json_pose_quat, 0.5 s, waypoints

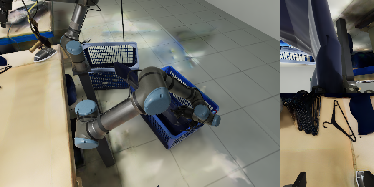R 375 -379 426, 49 0 -87, 2 -100 1, 88. L -570 378 -18, 41 -77 -49, 90 44 5, 24. Camera -88 878 911, -25 -60 -76, -93 37 2
{"right": {"position": [0.375, -0.379, 0.426], "rotation": [0.001, 0.967, 0.011, 0.253], "gripper": 0.088}, "left": {"position": [-0.570, 0.378, -0.018], "rotation": [0.440, 0.467, 0.727, -0.247], "gripper": 0.024}}

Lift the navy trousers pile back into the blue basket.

{"left": {"position": [-0.640, 0.362, 0.018], "rotation": [0.467, 0.489, 0.708, -0.204], "gripper": 0.000}}
